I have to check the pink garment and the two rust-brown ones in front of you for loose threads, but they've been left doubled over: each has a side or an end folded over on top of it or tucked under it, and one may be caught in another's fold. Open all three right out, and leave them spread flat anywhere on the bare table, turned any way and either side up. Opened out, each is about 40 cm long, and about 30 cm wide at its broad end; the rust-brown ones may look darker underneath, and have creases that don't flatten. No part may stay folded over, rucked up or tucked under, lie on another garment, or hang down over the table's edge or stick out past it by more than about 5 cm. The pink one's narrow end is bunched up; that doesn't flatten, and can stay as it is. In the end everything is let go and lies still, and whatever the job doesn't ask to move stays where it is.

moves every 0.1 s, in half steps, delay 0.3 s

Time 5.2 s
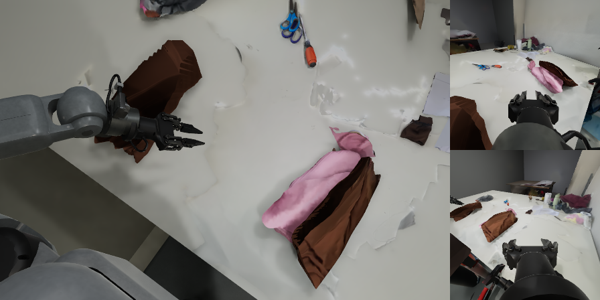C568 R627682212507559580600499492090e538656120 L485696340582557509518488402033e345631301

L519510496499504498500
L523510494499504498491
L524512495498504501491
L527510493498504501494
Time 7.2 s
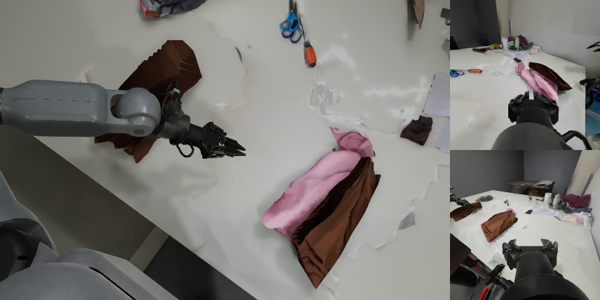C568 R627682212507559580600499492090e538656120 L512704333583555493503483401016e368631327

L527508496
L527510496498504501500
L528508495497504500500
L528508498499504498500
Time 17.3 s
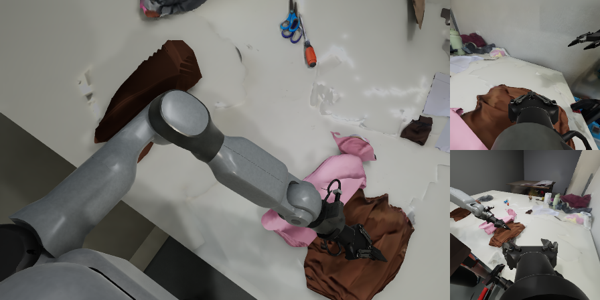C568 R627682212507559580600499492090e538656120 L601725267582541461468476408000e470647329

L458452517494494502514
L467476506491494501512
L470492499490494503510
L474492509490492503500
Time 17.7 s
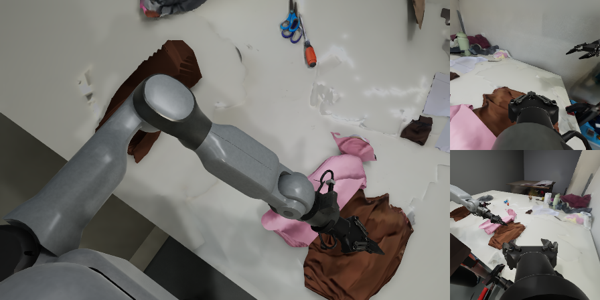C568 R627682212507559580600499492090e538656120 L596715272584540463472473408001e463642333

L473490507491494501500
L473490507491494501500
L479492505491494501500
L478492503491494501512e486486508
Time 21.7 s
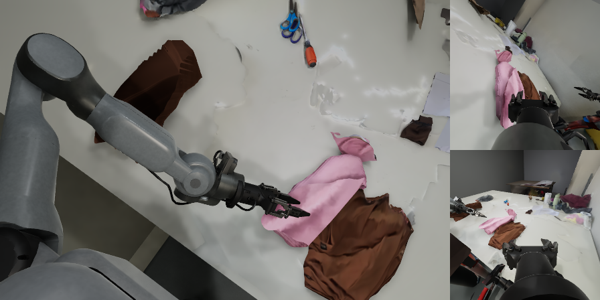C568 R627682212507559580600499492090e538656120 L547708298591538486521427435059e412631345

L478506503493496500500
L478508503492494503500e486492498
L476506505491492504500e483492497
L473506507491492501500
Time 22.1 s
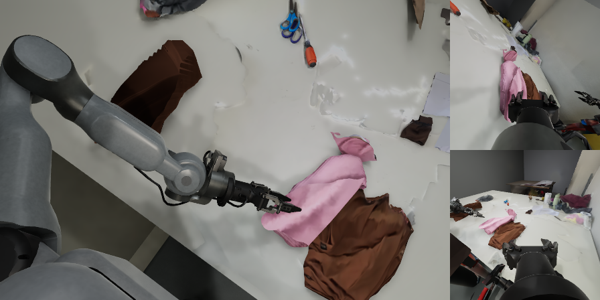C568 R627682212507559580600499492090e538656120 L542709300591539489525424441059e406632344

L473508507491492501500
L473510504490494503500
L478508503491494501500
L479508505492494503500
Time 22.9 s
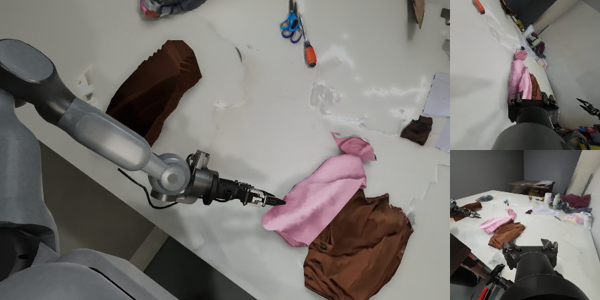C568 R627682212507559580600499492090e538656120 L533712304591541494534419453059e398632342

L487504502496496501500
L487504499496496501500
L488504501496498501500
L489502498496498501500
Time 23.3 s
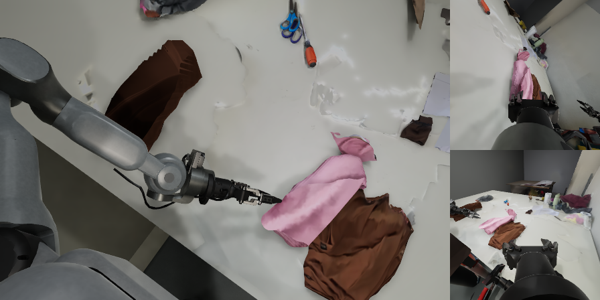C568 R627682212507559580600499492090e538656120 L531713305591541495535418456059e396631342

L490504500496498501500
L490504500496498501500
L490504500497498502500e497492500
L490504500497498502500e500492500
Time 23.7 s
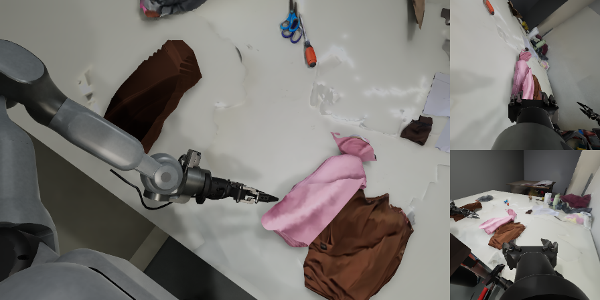C568 R627682212507559580600499492090e538656120 L529713306591542496536417458059e394631341

L492500499497498500500
L492500499496498501500
L490502500496498501500
L490502500496498501500
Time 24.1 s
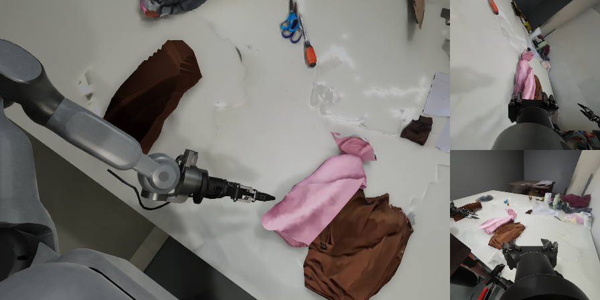C568 R627682212507559580600499492090e538656120 L527714307590543497538416461059e393631341

L490502500
L493502497497498500500
L498500497
L498500494
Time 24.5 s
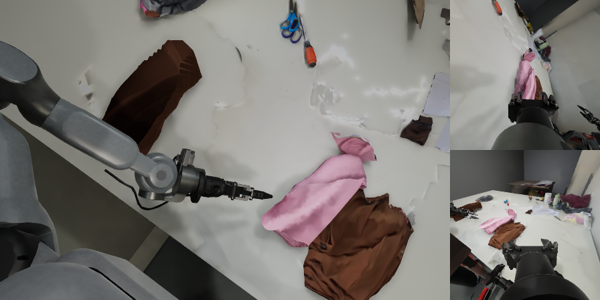C568 R627682212507559580600499492090e538656120 L525715308590543498539416464059e391631340

L499500496
L499500496
L499498496
hold
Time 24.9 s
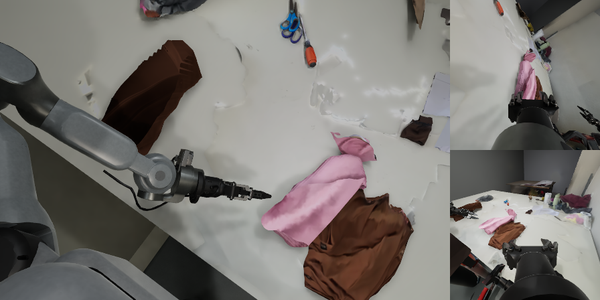C568 R627682212507559580600499492090e538656120 L524715308590543498540415465059e390631340

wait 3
L505512497500500500510
L508522494500500500509
L510528493501500502507
L509526496
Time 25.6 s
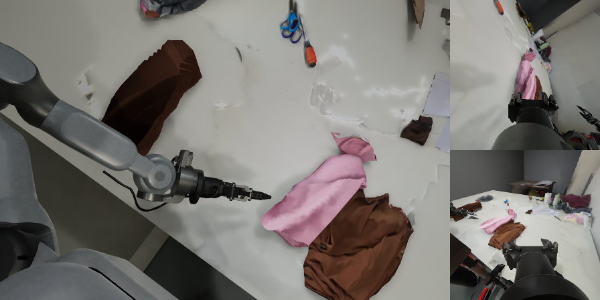C568 R627682212507559580600499492090e538656120 L524715307590543498539415465060e391631340

L510526493500500500510
L511526495500500500509e537506511
L511528495500500500506e541504510
L509528496
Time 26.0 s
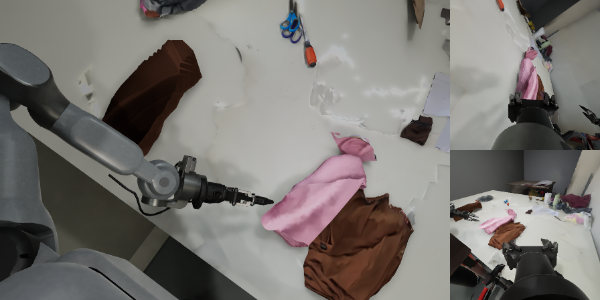C568 R627682212507559580600499492090e538656120 L526720305590543498540415465069e396634341

L513522498
L523516498
L527510500
L527506503e539496507
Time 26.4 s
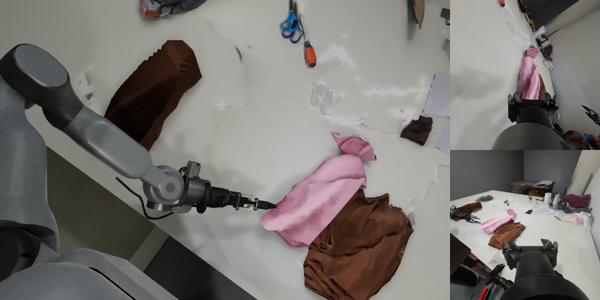C568 R627682212507559580600499492090e538656120 L528725304590543498539415465076e402636343

L527504503e539494507
L527502503
L522502504
L521500505
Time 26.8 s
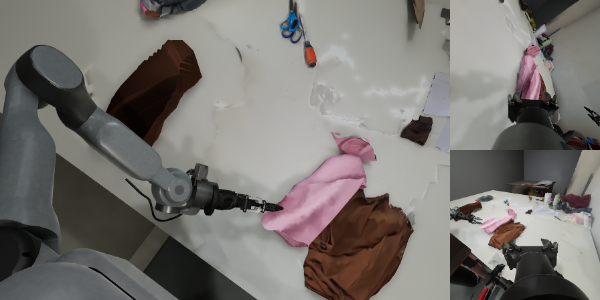C568 R627682212507559580600499492090e538656120 L533727303590543498540415466076e408637344

L520500503
L518500504
L517500500
L516502501
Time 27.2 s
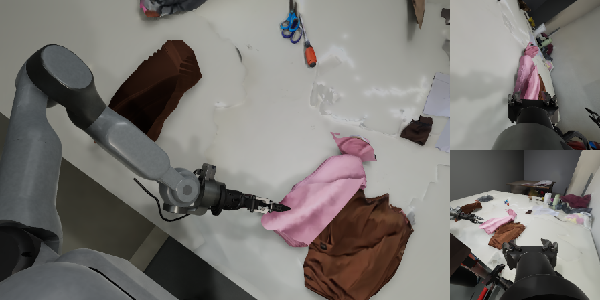C568 R627682212507559580600499492090e538656120 L538727303590543498540415465076e413638345

L516502501
L511500502
L510500503
L511500502
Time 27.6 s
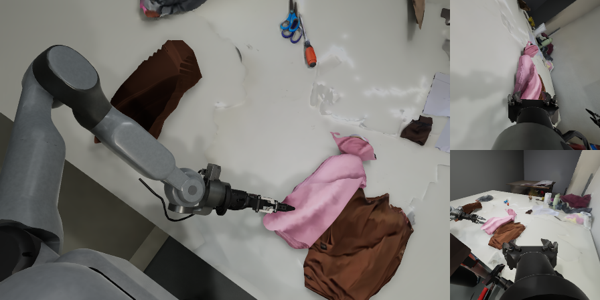C568 R627682212507559580600499492090e538656120 L541727303590543498540415465076e415638345

L513500501
L512500499
L512500499
L513500501
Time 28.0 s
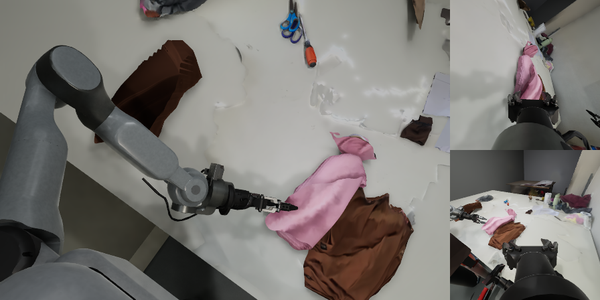C568 R627682212507559580600499492090e538656120 L542727303590543498540415465076e417638345

L513500501
L513500501
L513500501
L511500502
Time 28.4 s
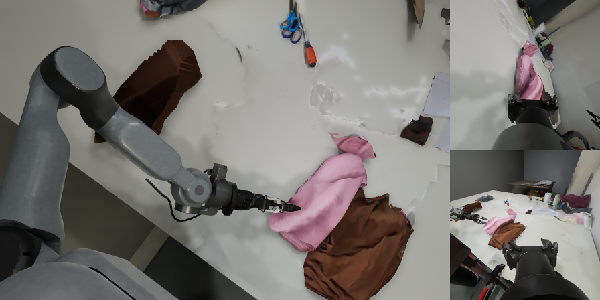C568 R627682212507559580600499492090e538656120 L544727303590543498540415465076e419639345

L507500500500500500460
L503500500500500500460
L503498500500502500460
L503498500500502500460
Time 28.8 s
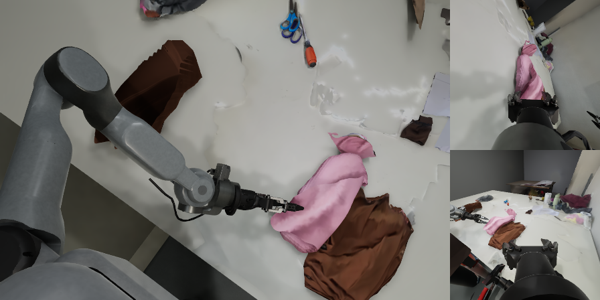C568 R627682212507559580600499492090e538656120 L546727303590543498540415465072e420639345

L504498502502500499464
L503498500502500499477
L502500499500500500483
L500500500500500500484
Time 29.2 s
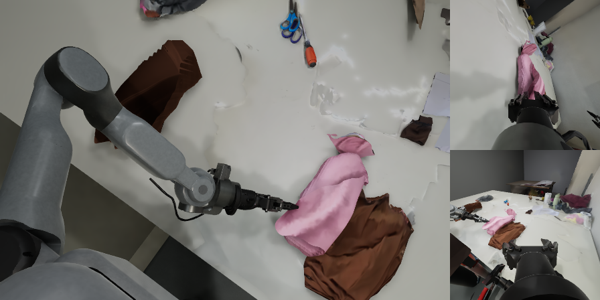C568 R627682212507559580600499492090e538656120 L546727303590543498540415465020e420639345

L500500500500500500484
hold
hold
hold
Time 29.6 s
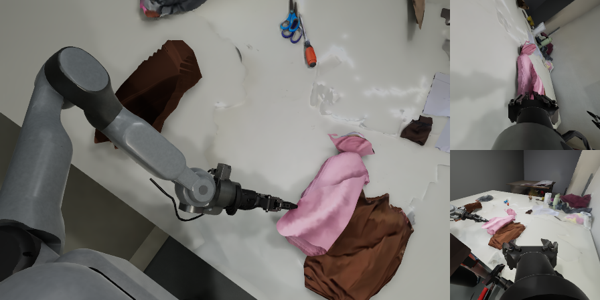C568 R627682212507559580600499492090e538656120 L547727303590543498540415465016e420639345

hold
hold
hold
L502496499500500500518
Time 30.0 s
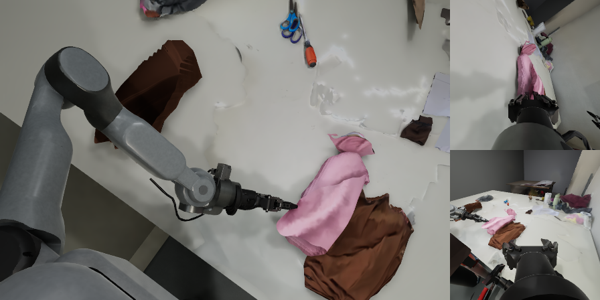C568 R627682212507559580600499492090e538656120 L547727303590543498540415465016e420639345

L505490497500500500518
L511486492500500500536
L518482487500500500526
L519488489499500498515
L516492491
L512500496
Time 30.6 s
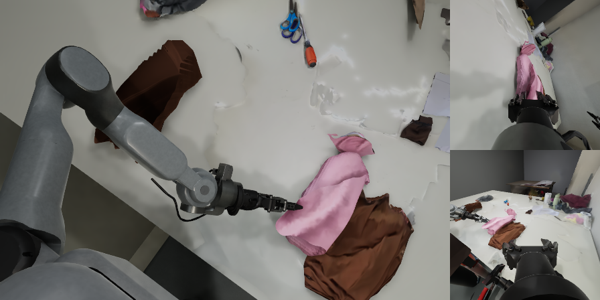C568 R627682212507559580600499492090e538656120 L548726303590544498540416465044e421639345

L510500497
L510500497
L510500497e499512498
L507500500e496510498
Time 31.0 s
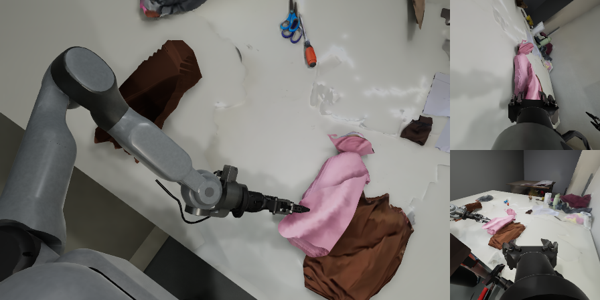C568 R627682212507559580600499492090e538656120 L551725301590543498540415465053e424639345

L507500500
L509500499
L510502497
L510502497
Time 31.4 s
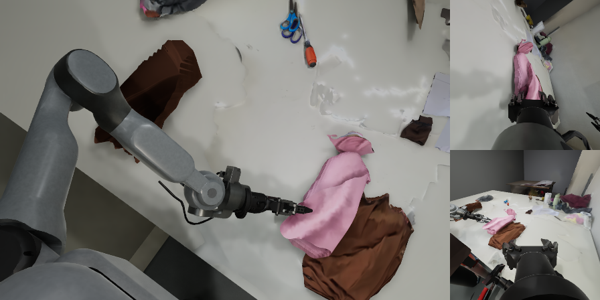C568 R627682212507559580600499492090e538656120 L552725301590543498540415465053e425641344

L509502499
L509502499
L510502497
L506502498
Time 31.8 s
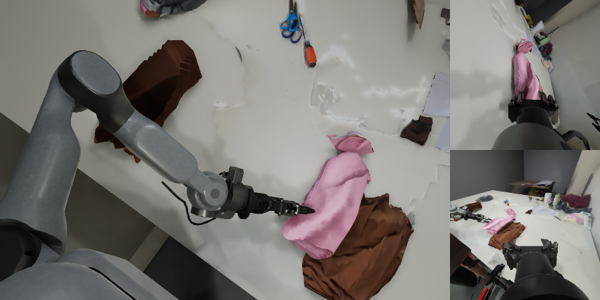C568 R627682212507559580600499492090e538656120 L554725301590543498540415465053e426642344

L503500500500500500460
L501500502500500500460
L500500500500500500460
L500498500500500500475
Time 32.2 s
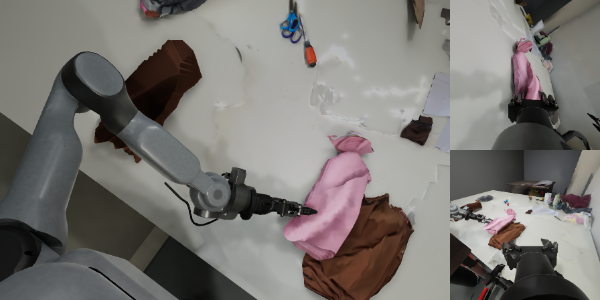C568 R627682212507559580600499492090e538656120 L556726300590543498540415465048e427642344

L500498500500500500481
L500500500500500500481
L500500500500500500481
hold
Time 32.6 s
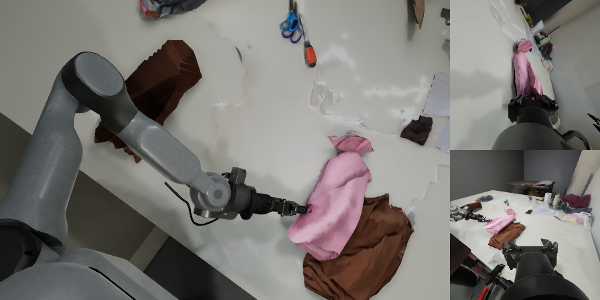C568 R627682212507559580600499492090e538656120 L556726300590543498540415465019e427642344

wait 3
L493500505
L487500509
L470500524
L457500533
L444500542
L441500545
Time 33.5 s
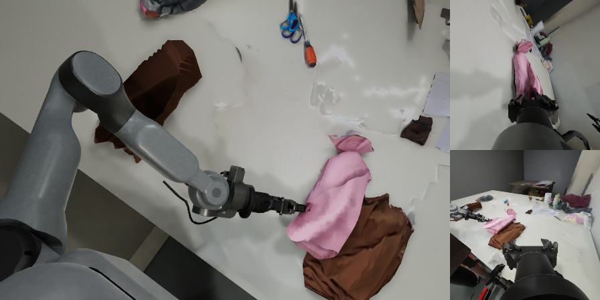C568 R627682212507559580600499492090e538656120 L554725302590543498539415465018e425641344

L439500546
L439498546
L438498547
L436498548
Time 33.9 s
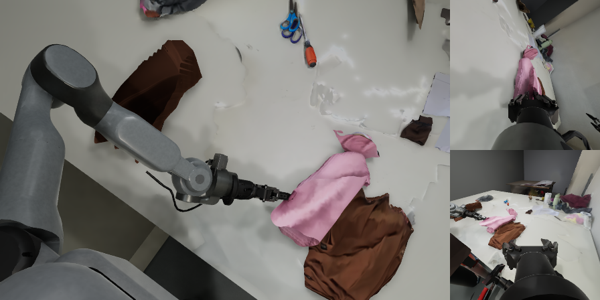C568 R627682212507559580600499492090e538656120 L543725310590543498540415465017e413637344

L434498549501500502490
L433498550502500503490
L434498552
L433498555502500503490
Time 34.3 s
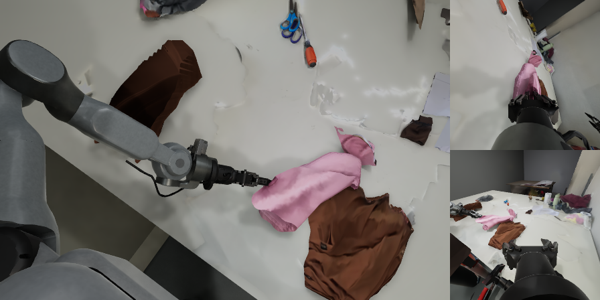C568 R627682212507559580600499492090e538656120 L530725320590543498540415465016e400633342

L431500559
L432496560504498502490
L431500559505498504490
L431498559
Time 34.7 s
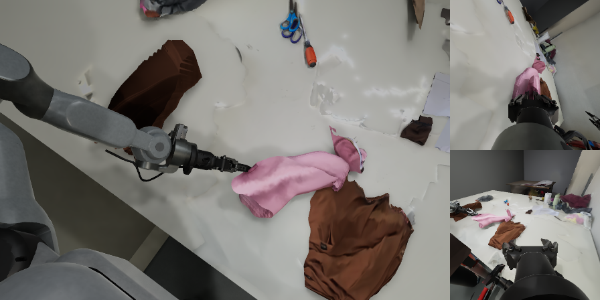C568 R627682212507559580600499492090e538656120 L517724330589545497541416464016e387628338

L431498559502498503490e442500463
L432498560e443502462
L437492560506498505490
L437488560510498510490
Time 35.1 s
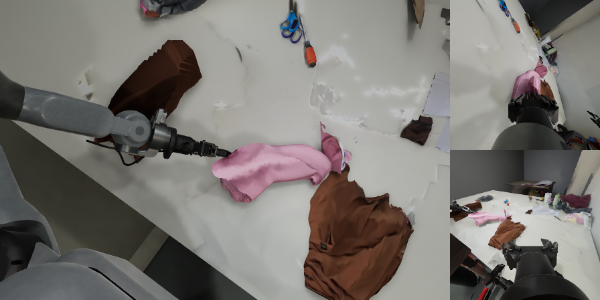C568 R627682212507559580600499492090e538656120 L503724340588547498543418462015e375626332

L439486556509498513490
L439486553510498515490
L446486548511498512490
L454486542509498509490
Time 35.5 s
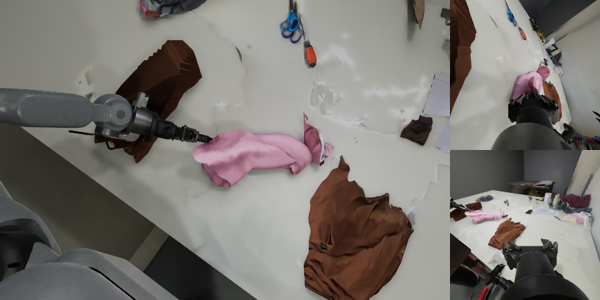C568 R627682212507559580600499492090e538656120 L489723351585552500548422459015e364626324

L468492530505500507490
L479494522505500504490
L492496513
L497498507
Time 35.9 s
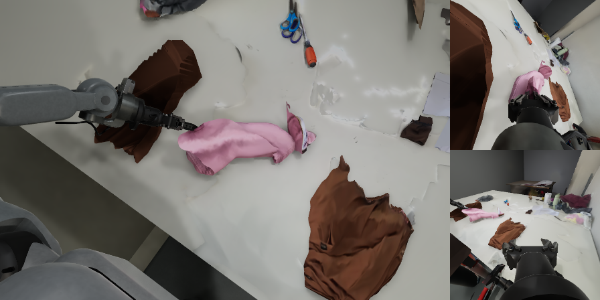C568 R627682212507559580600499492090e538656120 L479720359581559503554429455015e358626318

L500498503
L500498503
hold
hold
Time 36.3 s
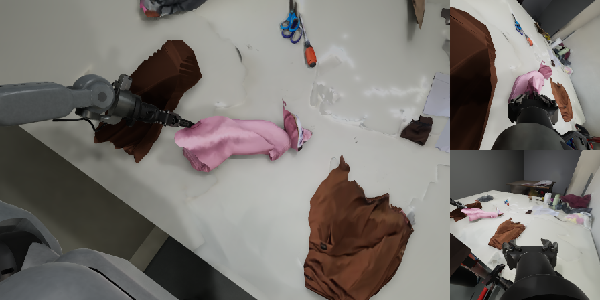C568 R627682212507559580600499492090e538656120 L477720360580560504555430454014e356626316

hold
L500496497502502503490
L503494493506502505490
L512482482513508508490
L515474470518512512490
L524466461523516515490
L525464453526518519490
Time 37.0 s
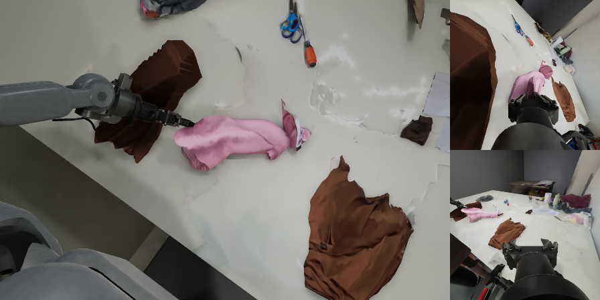C568 R627682212507559580600499492090e538656120 L477719360578563506557434451014e356626316

L528466446526520519490
L528472443526520519490
L530478439526520519490
L532480438526520519490
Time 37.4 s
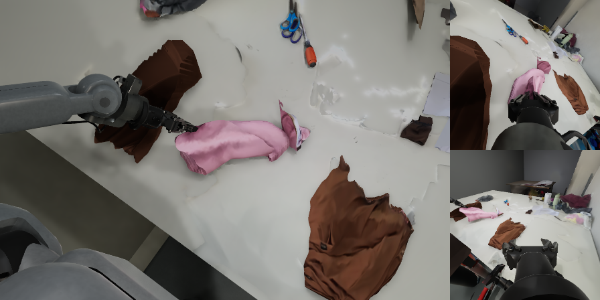C568 R627682212507559580600499492090e538656120 L480714354569571510559452435014e354626314

L529486438526520519490
L528490439526520519490
L528496439527520520490e569436552
L526500437525520521490e589428557
